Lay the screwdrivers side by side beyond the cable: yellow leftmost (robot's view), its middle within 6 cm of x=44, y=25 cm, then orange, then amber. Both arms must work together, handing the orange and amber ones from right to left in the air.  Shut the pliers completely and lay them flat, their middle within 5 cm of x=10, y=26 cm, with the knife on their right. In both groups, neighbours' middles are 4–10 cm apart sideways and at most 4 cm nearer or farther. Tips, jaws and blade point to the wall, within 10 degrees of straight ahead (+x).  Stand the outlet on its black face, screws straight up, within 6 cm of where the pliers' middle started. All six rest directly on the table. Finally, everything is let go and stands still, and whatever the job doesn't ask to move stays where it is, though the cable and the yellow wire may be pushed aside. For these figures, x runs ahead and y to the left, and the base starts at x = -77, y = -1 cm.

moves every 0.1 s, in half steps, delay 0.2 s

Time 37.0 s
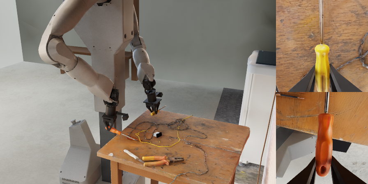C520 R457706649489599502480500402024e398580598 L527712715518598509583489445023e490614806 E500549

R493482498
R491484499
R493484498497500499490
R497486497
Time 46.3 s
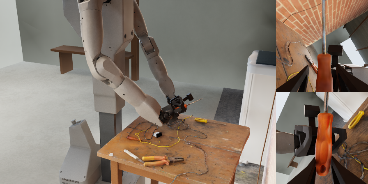C520 R558691685548513587545581463024e452611632 L568685678518484403449414505033e510612785 E500549

L504504505503500501476
L504504505502500499476
L504504505502500499476
R500498500499500498524 L502504506
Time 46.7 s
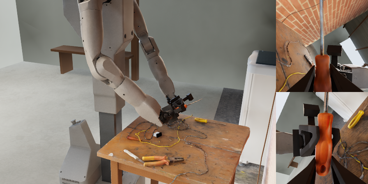C520 R558692685548513587545581463024e452611632 L567685678517484403450414505025e510612785 E500549

R500496500499500498524 L501502504
R500496500500500500521 L501502504
L497492499
L496490493
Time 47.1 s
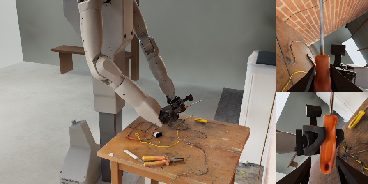C520 R558691685548512587546581463046e452611632 L568688680519487403450414502025e510612785 E500549

L496492495
L497494497
R489498478 L496502520503500501490
R478494457 L495506542506498500490
R452498438490504508500 L509514541521496501490
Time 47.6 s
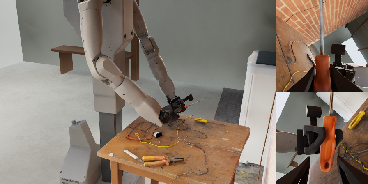C520 R558691685548513587546581463047e450610630 L568687680518486403450414503025e510612788 E500549

R434502427483508514500 L523526539538492500490
R419516440472514524500 L537520530546492500490e512478574
R417526460464518531500 L540508519546492498490e515476560
R415520479464516531487 L543508515546490500490
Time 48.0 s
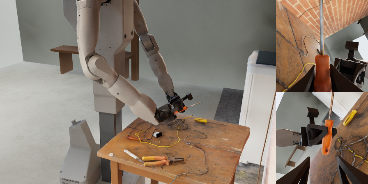C520 R547692671552532579533578447047e437605619 L572694688523515404451417475025e512609800 E500549

R420514486466516530487 L535510512544492500490
R422514486464516531493e419474482 L539508508546494500490
R421516484464516531500e424478491 L545506510546492498490
R419518484464516531500 L546502506546492498490
